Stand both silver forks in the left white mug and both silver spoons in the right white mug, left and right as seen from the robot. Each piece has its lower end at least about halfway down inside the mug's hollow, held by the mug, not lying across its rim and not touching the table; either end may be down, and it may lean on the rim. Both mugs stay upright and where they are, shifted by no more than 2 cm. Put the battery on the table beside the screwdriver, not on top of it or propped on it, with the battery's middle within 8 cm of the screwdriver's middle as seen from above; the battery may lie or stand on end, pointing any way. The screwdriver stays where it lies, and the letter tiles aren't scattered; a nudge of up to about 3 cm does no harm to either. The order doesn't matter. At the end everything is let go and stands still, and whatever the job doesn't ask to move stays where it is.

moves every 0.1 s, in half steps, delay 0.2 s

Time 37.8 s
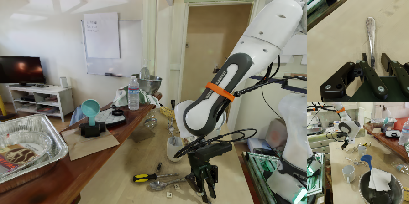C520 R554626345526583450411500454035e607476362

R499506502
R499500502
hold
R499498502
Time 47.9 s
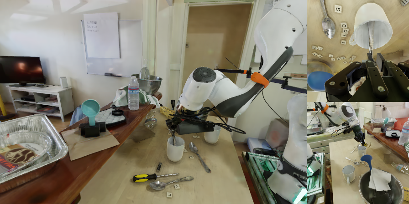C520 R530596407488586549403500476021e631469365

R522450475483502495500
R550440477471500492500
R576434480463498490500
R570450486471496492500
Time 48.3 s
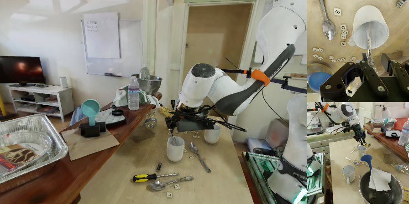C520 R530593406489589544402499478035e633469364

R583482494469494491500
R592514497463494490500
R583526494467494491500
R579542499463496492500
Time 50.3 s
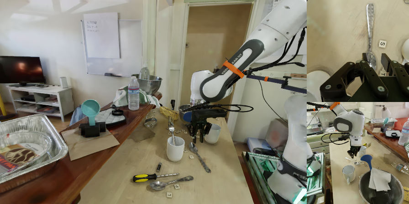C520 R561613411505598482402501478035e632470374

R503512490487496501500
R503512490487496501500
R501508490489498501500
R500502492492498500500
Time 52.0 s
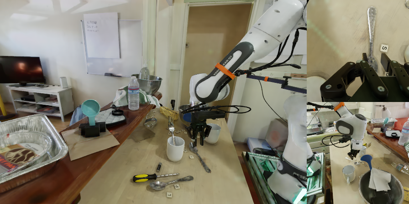C520 R562617410505596474403499477031e626471375

R500544494
R499542496
R499538498506500502500
R497532497506500502500
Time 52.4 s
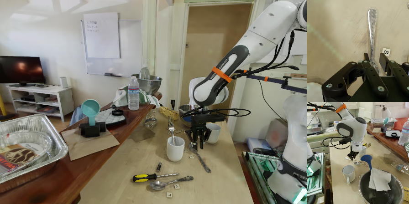C520 R562621408507596472403500477029e622472375

R499530498506500502500
R499528496505500504500
R499526496
R501528496
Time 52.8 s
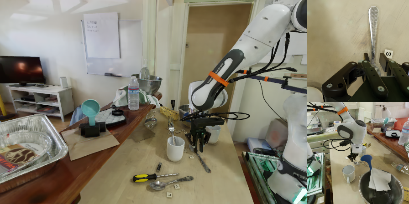C520 R562625407507596473403500477029e618473375

R501522498
R502516499
R502512501
R500508500
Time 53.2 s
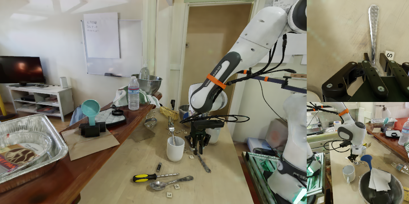C520 R562628406506596473403500477029e615474375

R500506500
R500506500
R502506499
R504504499
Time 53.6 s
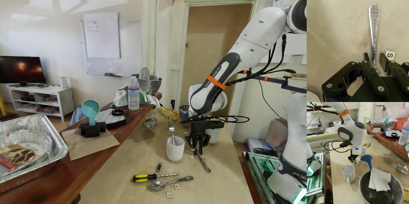C520 R562628407506596473403500477029e615474375

hold
hold
hold
hold
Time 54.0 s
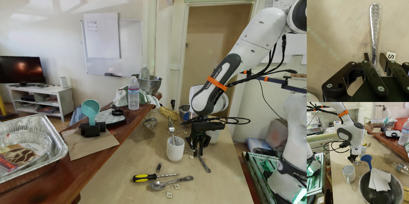C520 R562629406506597475403499477029e615474375

hold
R498496499
R498496499
R498496499
R498496499
R498496499500500500471
R498496499500500500471
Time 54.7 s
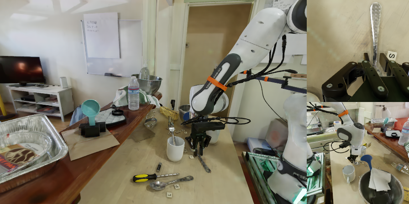C520 R562629407505597475403499477029e615474375

R498498499500500500473
R501498498501500498483
R501498498501500498489
R501498498501500498489
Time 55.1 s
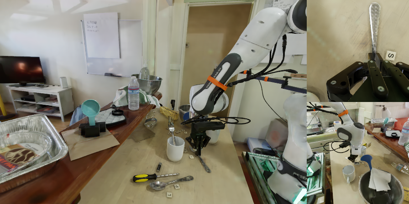C520 R562629407505597475403499477010e615474375

R501486502502498499489
R500472506504494499490
R501454513512484503490
R502442515517474505490
R506434514521468508490
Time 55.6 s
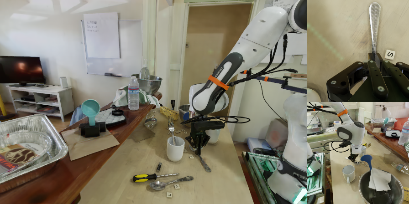C520 R561627407506597477403500474010e617473374

R509430513522464512490
R511430511523462515490
R515432514524460517490
R515434513524460519490
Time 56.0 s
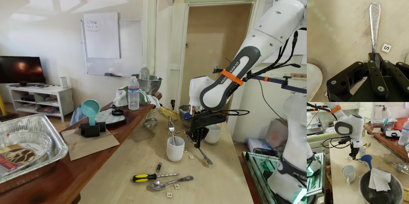C520 R561618411507599490410502457010e628470374

R515436513523458521490
R514436510521458522490
R516436511521456522490
R516436511518454524490
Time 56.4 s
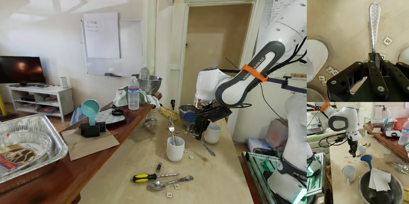C520 R562609415500600504420502440010e644469372

R517438513518452526490
R519438514518450526490
R520440516517450528490
R522440517515450527490
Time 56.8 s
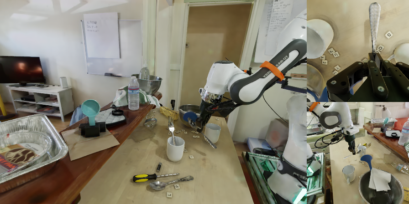C520 R563599418487598513434501425010e660471368

R522442517513450528490
R522442517512450530490
R522444517510450532490
R524446517509450534490e641594502
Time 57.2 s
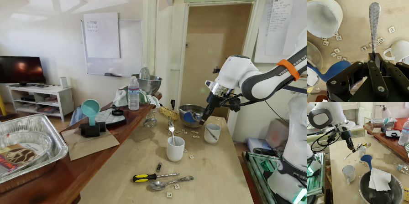C520 R565590422472595517453501412010e676476364

R524446517509448534490e641608508
R522448517507448535490
R522450512503446534490
R523454513501446534490
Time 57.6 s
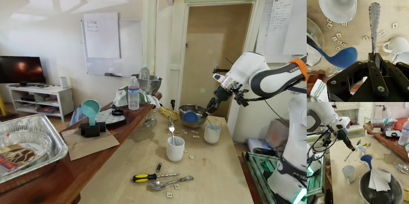C520 R569582428455588514472502404010e693487362

R524458519501446534490
R525464523500450531490
R521474522496454528490
R516480519495460526490e553608548
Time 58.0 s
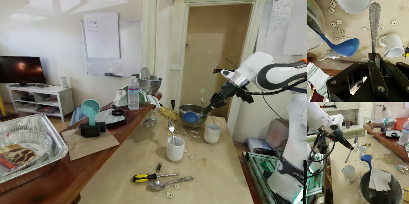C520 R574576432440580505494502400010e709503363

R510490515494466521490e539588548
R505496512495470517490
R506502510496474515490
R506506510494476513490
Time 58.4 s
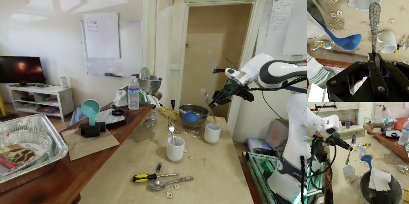C520 R578573436432573495510502401010e716517366

R504512507495480511490
R502514507495482509490
R501514504496484507490
R499512502496488505490
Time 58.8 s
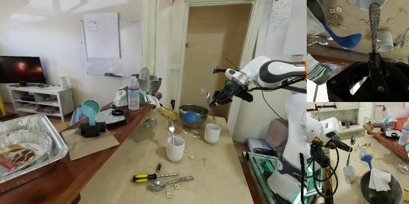C520 R580573437429570489517502402010e719523369

R498510501496490505490
R498508501497490503490e502514521
R498508501497490503490
R498506501497492503490
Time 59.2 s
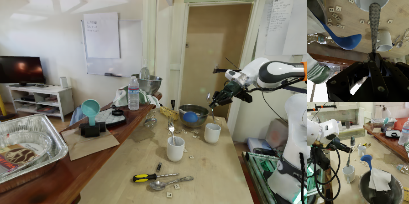C520 R580574438429569487520502402010e719525370

R498508501497492503490
R498506501497494503490
R498504501
hold
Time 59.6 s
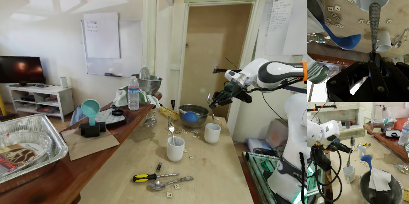C520 R580575438428568485522501402010e719526371

hold
hold
hold
hold
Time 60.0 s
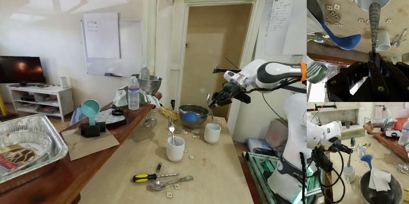C520 R579575438428567483523501403010e720527373

R502514499
R504528499
R508554500
R510576503
R509588505
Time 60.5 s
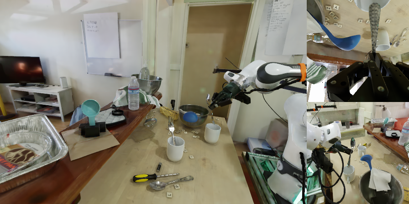C520 R580577438428567482524500403010e720528373

R507588506505502497490
R503572505505502495490
R502562507505504495490
R502552509508504494490
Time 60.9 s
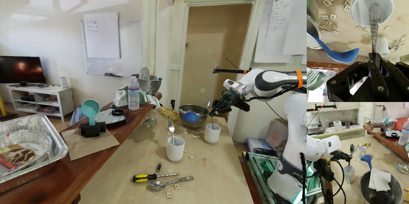C520 R582587437427565480525498403010e720529374

R504548509508504494490
R504542507507504496490e495490509
R502536507507504496490e498494508
R502530507507504496490
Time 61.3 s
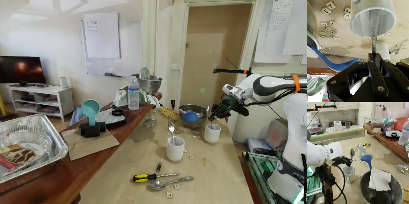C520 R582594438427566480525498403010e720529376

R500526506507504498490
R500524508505504497490
R500524508505504497490
R500520508507504498490
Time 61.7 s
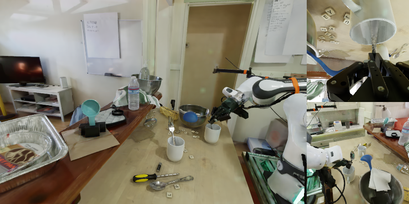C520 R583598437428567480525498403010e720529377

R499514510507504498490
R501512511507502498490e497494503
R501510511507502498490
R501508511507504498490
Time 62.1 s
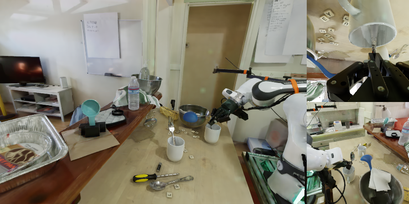C520 R582600437428566480524498403010e720530377

R501508511507504498490
R500506508505504497490
R499504504
hold
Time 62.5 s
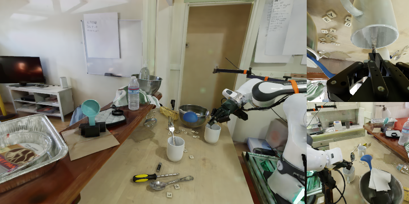C520 R583600438428567482524500403010e720530377

hold
hold
hold
hold
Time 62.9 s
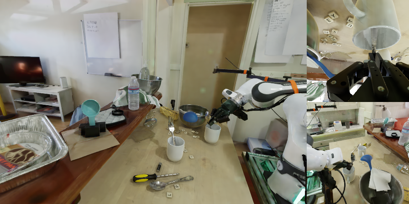C520 R582601439428567483524501403010e719529378

hold
hold
hold
R502498501500500500525
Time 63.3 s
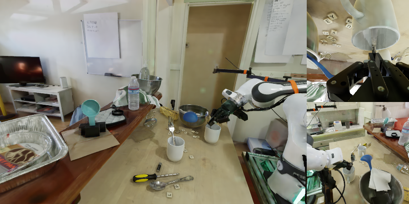C520 R582601438428568483523500403010e719529378

R502498501500500500526
R506490502500500500525
R512484501500500500516
R521466485502498494507
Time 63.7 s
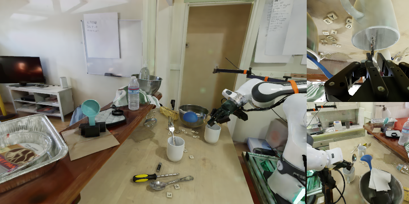C520 R582601438428568483523500403023e719528377

R528450466503498490500
R521442439503498482500
R512444418503498476500
R502452409501498473500e495474434
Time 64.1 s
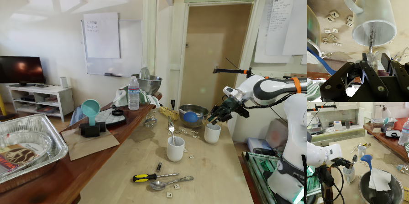C520 R584596438431571485523502403036e719527374

R491466404502496469500e492470461
R482474406502496469500
R476476406503496468500
R472482407503496468500
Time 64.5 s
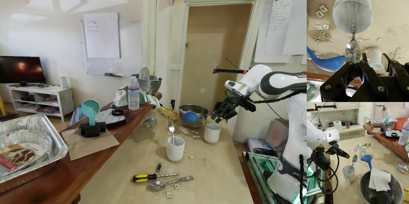C520 R583589426441580488524503403036e718521366

R465488409503496466500
R461494410501496465500
R455500415502496463500
R452504418502496461500e424406603
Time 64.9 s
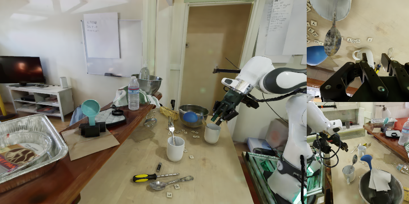C520 R577586413453588491525503403036e715515368

R451508422504498462500e404394606
R447510429505498460500
R443512436507498460500
R441514442507498458500
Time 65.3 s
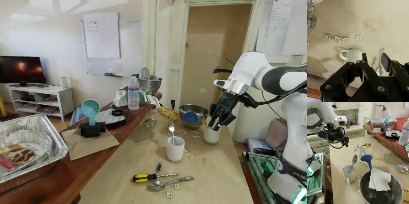C520 R569586399467594493526502404036e706504381

R436518447509498459500
R433522450510498457500
R428526453512498458500
R425528456514500458500
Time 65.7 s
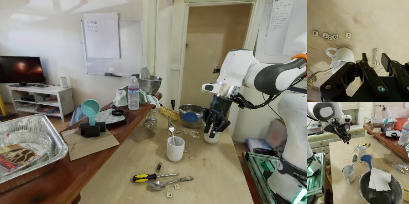C520 R561588387483598495528500404036e687489392

R422530458514500458500
R422532458514500458500
R421536462516500459500
R418538467516498459500
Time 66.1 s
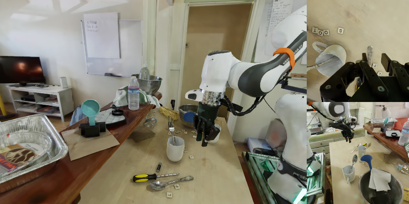C520 R551593378499600499529499404036e659476390

R417540469516498459500
R414542472513496460500
R411544475513494460500
R411546475513492460500
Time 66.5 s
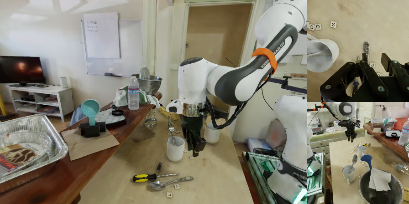C520 R541598370517599504528499404036e632470375

R409550475513492462500
R414550472512492464500
R423548472510492465500
R437538479504494472500
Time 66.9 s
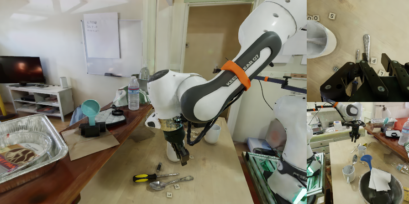C520 R530605366533594511528501404036e609476352

R447532481501494475500
R457524484497496481500
R464516482495498482500
R468512481492498485500
